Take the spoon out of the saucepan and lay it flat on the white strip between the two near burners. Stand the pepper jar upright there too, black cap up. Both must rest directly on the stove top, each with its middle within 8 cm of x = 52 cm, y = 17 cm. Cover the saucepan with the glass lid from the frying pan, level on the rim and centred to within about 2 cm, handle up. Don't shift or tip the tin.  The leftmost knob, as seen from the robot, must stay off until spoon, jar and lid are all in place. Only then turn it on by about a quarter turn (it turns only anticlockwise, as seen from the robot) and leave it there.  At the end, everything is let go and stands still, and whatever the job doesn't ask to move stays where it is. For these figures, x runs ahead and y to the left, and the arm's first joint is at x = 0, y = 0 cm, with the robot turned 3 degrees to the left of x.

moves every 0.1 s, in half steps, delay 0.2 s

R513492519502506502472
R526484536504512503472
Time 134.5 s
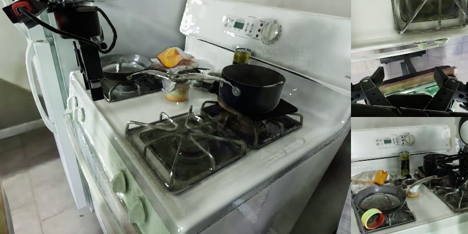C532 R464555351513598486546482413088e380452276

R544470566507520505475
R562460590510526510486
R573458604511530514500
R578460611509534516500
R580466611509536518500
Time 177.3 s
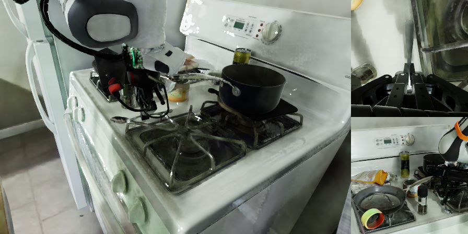C532 R487582376498598521536521409006e414451300

R489504537501492504495
R489502537501492504495
R489502537501492504495
R492500533501494504495
R499500526
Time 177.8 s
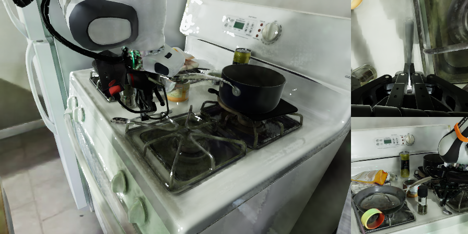C532 R485582377497598521537521410006e416451300

R504500513
R503500505
hold
R497498495
R495498495
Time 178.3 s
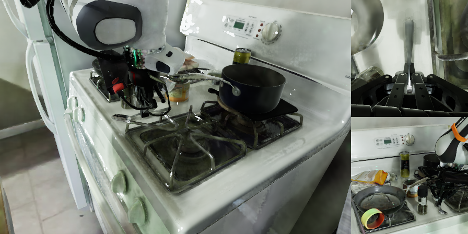C532 R486583381496597523538522410006e419452301

R494496497
R496496497
R499496496
R499496496
R499496496
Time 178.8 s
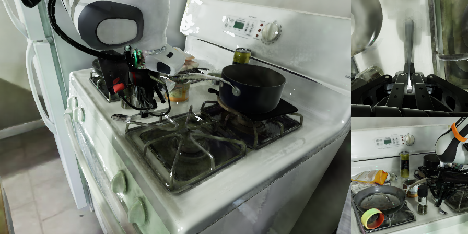C532 R485583381495597522538522410006e419452301

R501496496
R501496496
R499498496
hold
hold
R498502498
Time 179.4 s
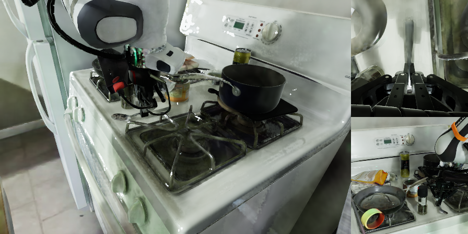C532 R485582381495597522539522410006e418452301

R498504498
R498504498
R498504498500500500518
R498502498500500498518
R500502498500500498518
R500500500502500498507
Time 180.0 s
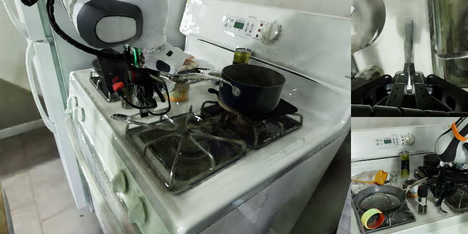C532 R485582380495598522539522410017e418452301

hold
hold
hold
hold
hold
